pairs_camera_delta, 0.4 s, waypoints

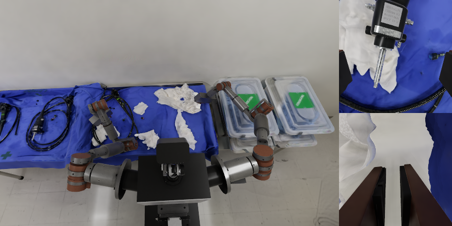R 233 -80 1481, -43 37 82, 89 4 45, 8. L -475 49 1321, -5 27 96, 71 -67 22, 72. Camera 1321, 0 -49 -87

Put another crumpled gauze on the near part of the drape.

R: position x=-8 y=-23 z=-76 rotation rx=-1.1 ry=-5.0 rz=+2.9 grip=-8 | L: position x=+2 y=+1 z=+1 rotation rx=-0.1 ry=+0.0 rz=+0.0
